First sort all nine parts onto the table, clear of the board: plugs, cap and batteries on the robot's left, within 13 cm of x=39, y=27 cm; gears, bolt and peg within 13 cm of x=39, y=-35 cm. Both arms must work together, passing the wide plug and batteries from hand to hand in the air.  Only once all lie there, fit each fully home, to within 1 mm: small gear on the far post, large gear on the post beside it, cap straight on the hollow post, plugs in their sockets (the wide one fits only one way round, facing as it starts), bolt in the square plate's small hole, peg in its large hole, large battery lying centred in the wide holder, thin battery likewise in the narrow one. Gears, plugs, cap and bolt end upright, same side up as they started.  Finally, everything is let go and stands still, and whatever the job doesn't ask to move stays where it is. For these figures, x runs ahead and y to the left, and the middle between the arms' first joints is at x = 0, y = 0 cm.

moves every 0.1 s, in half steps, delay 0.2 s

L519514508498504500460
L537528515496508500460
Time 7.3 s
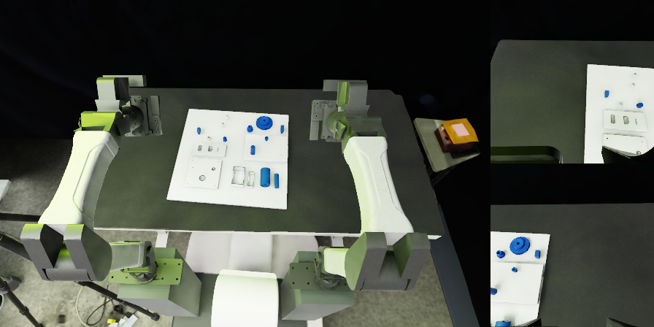C558 R557664377502569573600502496073 L429663382497568574600503501073

L556548523494512501467
L562572526488512501488
L551586519482508502508
L549598511478508504500
L551602513478508504500
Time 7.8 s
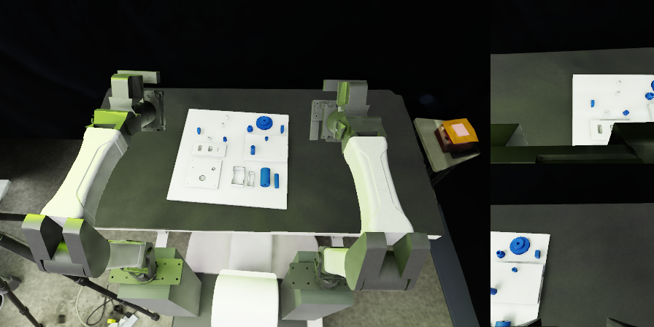C558 R557664377502569573600502496073 L440664388505564577600503492027

L555602513480510504500
L555606511478510504500
L555608509477510506500
L553606509477510506500
L553604509479510506500
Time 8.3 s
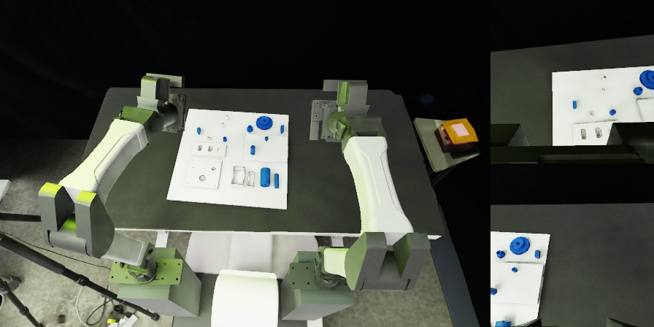C558 R557664377502569573600502496073 L452675394511567573599503483027

L555602511479510506500
L555594513481510506500
L557590515484510505500
L558576523488510503500
L558566525490510503500
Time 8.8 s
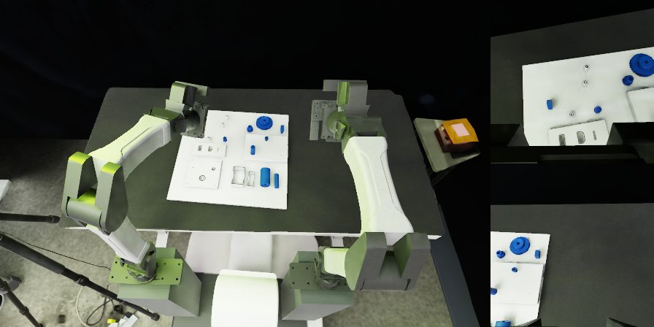C558 R557664377502569573600502496073 L464690397515574566597503474027

L539550516492508503500
L533550511492508503500
L529546511492506503500
L533548513492508503500
L532550507492508503500
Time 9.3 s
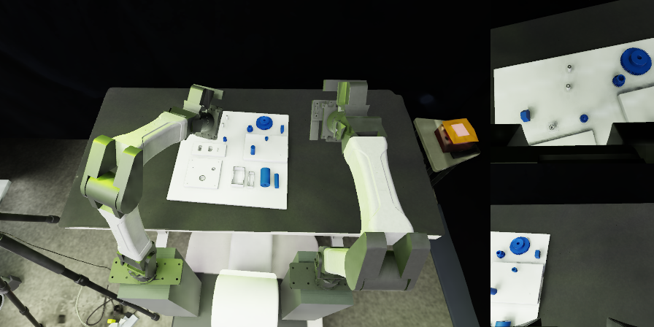C558 R557664377502569573600502496073 L472697402518575563595503469027

L526546504492506503500
L518542504492506503500
L516540505492504501500
L514542505494504501500
L514544503492504501500
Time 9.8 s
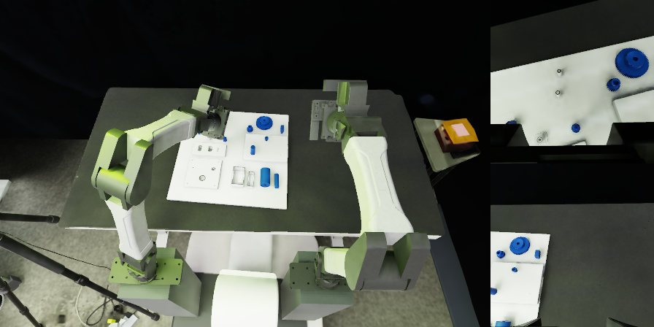C558 R557664377502569573600502496073 L476700405519576562594503467027

L514544501492506503500
L514542499492506503500
L512536497492506501500
L511532495492506501500
L509530495494504501500
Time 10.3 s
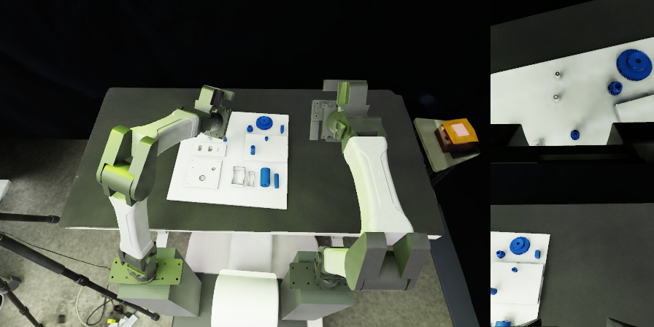C558 R557664377502569573600502496073 L477703406519576562594503467027

L509530495494504501500
L509532493492504503500
L507530491492504503500
L505518492496504502500
L501506494
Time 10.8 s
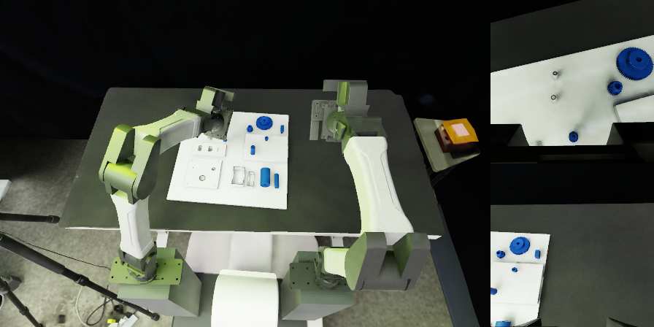C558 R557664377502569573600502496073 L478706406519577560594503466027

L498502496
L498502496
L498502496
L498502498
L498502496
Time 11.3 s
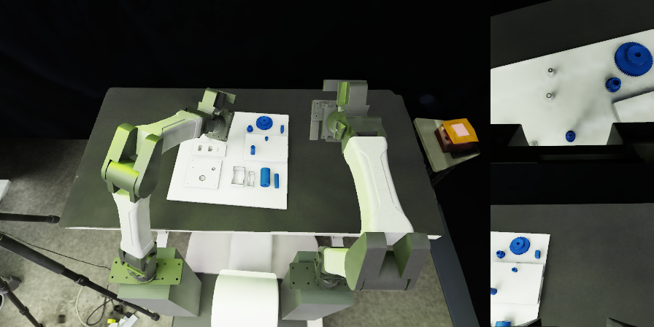C558 R557664377502569573600502496073 L479706406520578559594503465027

L498502498
L498502498
L498502496
L498502498
L498502498
L498502498
L498502498
L498502498
L498502498
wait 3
L503500510500500500505
L508502521500500500505
L508508525498500502500
L503514528496498502500
L502516524494498501500
L502512522496498502500
L504506520
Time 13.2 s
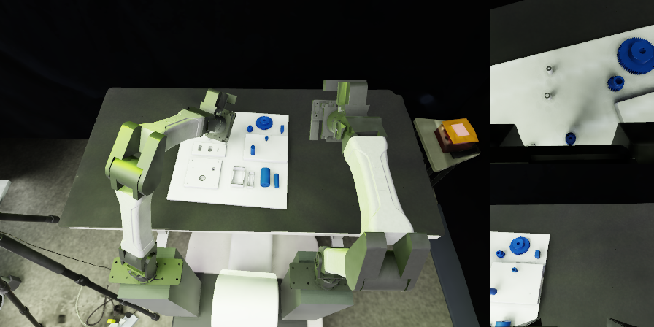C558 R557664377502569573600502496073 L479710407519580557593503465031

L504504518498500500500
L505506516496500500500
L505506516
L505506516498500500500
L503506516498498500500
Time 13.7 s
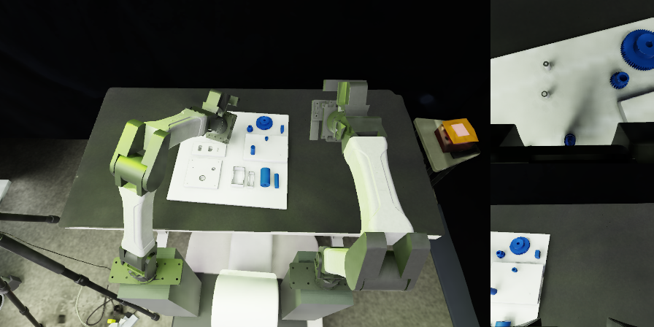C558 R557664377502569573600502496073 L479712407518582554593503464031

L503502516
L502498518
L502496518
L504496518
L504496518
